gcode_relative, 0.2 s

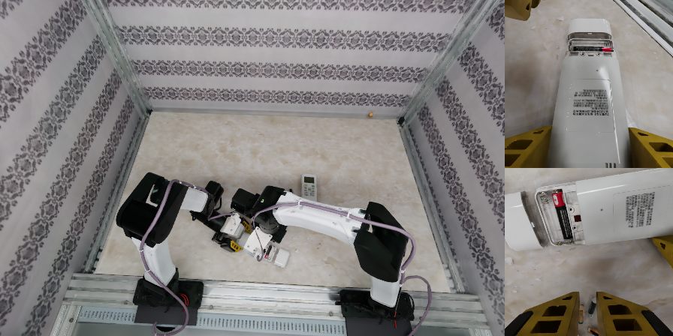R 185 8 72, 10 -8 -99, 49 87 -2, 12. L 172 95 12, -33 -78 -53, -92 38 0, 53. Camera -88 45 872, 53 3 -85, 5 -100 -1

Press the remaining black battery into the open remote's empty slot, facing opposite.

T1 G91 G1 X20.4 Y-6.3 Z1.1 A3.1 B6.4 C-2.9 S15.3
T2 G91 G1 X0.0 Y0.0 Z0.0 A0.0 B-0.1 C-0.3 S38.2
